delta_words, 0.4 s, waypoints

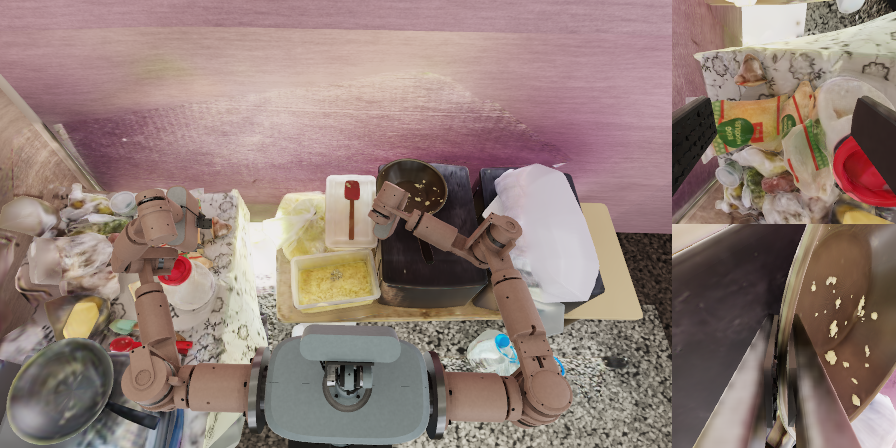R 209 1189 688, 30 81 51, 37 -59 72, 3. L -388 1021 530, -2 96 26, 5 26 -96, 82. Camera 1506, 0 88 48, 100 0 0

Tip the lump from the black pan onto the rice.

R right 16 down 2 away 4 tipaway 1 cw 2 tipright 2 close 3 L right 0 tipaway 0
